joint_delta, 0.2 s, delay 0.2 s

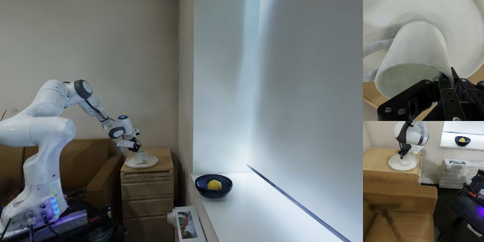R joints 53 51 -27 -98 61 164 -40, 685 306 280, 41 17 -90, -36 93 2, 8. Camera -199 -850 737, 78 61 -14, 61 -79 0

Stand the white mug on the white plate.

R496519495524480501521492
